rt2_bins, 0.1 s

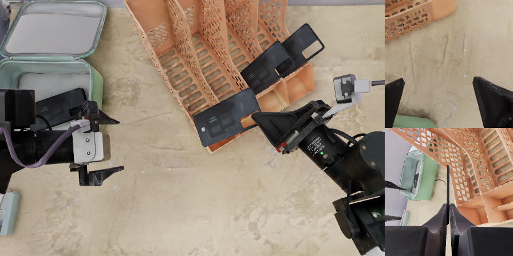R 389 -118 218, 75 59 -29, 20 -63 -75, 3. L 333 166 182, 9 -81 -58, -99 -12 2, 88. Camera 299 1 713, 13 2 -99, -1 -100 -2

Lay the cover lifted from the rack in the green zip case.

0 118 131 127 132 129 121 255 124 119 132 124 126 126 0
